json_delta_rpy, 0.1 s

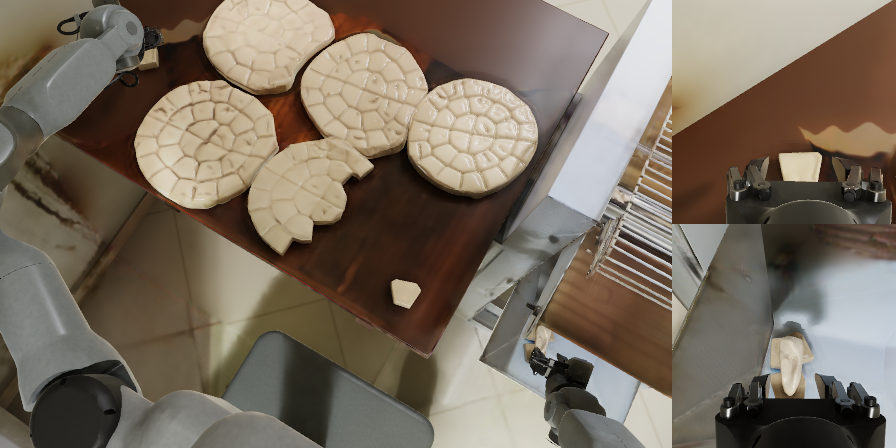R 518 -368 -243, 48 11 -87, 23 -97 0, 50. L 582 704 75, 36 42 -83, 77 -64 1, 71. Camera 133 -38 1217, 27 16 -95, 51 -86 0

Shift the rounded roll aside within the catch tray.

{"right": {"position": {"x": 1.3, "y": 0.4, "z": -2.2}, "grip": 0.55}, "left": {"grip": 0.80}}
